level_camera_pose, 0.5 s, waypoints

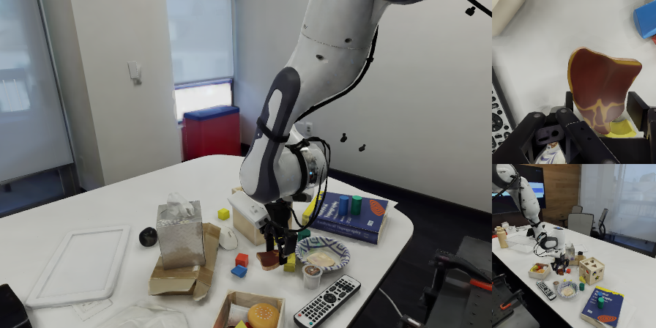R 65 523 702, 1 100 -1, -47 1 88, 56. Camera 599, -1 36 93, 100 2 0
R516631426501600499453501588056

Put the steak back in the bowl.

R529630432500600500407500537017
